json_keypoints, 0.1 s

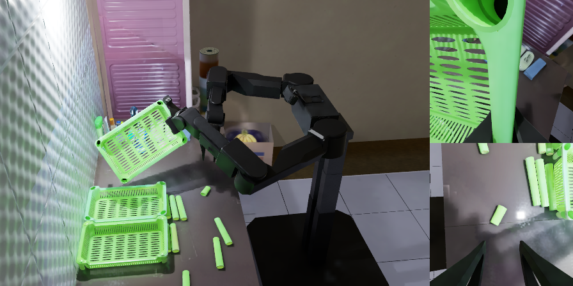R 547 68 144, 20 43 -88, 98 -8 19, 41. L 683 4 283, 34 -75 -57, -81 -54 24, 13. Base. Camera 721 1526 1223, -11 -82 -56, -99 14 0
{"right": {"points": [522.3, 17.1, 249.3, 516.8, 70.7, 137.8, 576.5, 66.0, 149.2]}, "left": {"points": [642.3, 94.4, 350.5, 669.2, -5.0, 286.6, 695.8, 12.8, 278.8]}, "base": [0.0, 0.0, 0.000]}

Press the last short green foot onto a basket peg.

{"right": {"points": [525.6, 41.0, 237.4, 515.6, 91.7, 124.8, 576.1, 85.6, 133.5]}, "left": {"points": [649.9, 79.4, 368.2, 679.3, -16.5, 301.5, 695.1, -5.6, 295.8]}}
